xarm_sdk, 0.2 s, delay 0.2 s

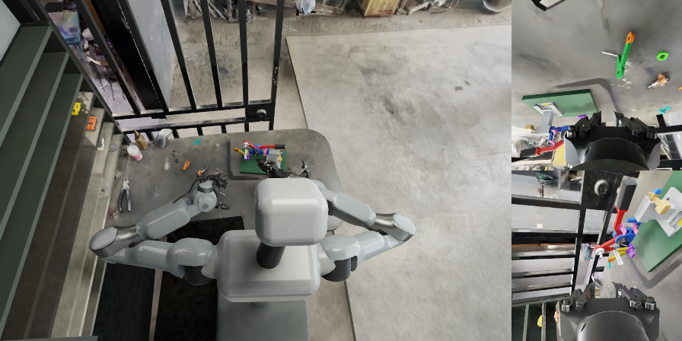R 455 14 219, 67 66 -34, -24 -24 -94, 32. L 437 178 141, 70 -17 -70, 25 97 1, 24. Camera -184 39 1283, 49 -1 -87, -2 -100 0
right.set_servo_cartesian([454.7, 13.8, 218.8, -110.1, 0.0, -45.2])
right.set_gripper_position(300)
left.set_servo_cartesian([436.5, 178.5, 140.6, 178.8, 45.7, 164.7])
left.set_gripper_position(229)

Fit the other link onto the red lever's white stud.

right.set_servo_cartesian([454.6, 13.9, 218.8, -110.1, -0.1, -45.2])
right.set_gripper_position(304)
left.set_servo_cartesian([425.0, 196.6, 129.1, 177.1, 39.2, 160.3])
left.set_gripper_position(222)
